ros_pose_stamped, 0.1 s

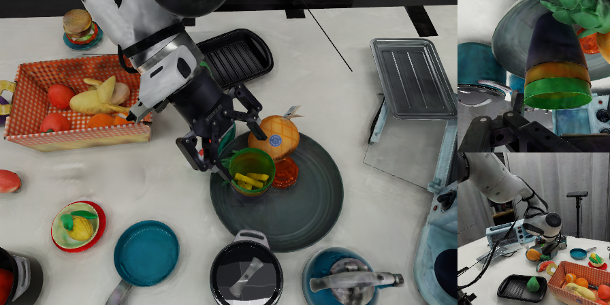R 720 -15 125, 46 57 -67, -77 63 0, 88. Camera 954 -43 617, -45 0 -89, 0 100 -1
pose: {position: {x: 0.7204, y: -0.0154, z: 0.1248}, orientation: {x: -0.392, y: 0.827, z: 0.175, w: 0.364}}
gripper: {position: 0.0880}

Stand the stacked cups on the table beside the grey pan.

pose: {position: {x: 0.7384, y: -0.0083, z: 0.1175}, orientation: {x: -0.388, y: 0.826, z: 0.174, w: 0.369}}
gripper: {position: 0.0876}
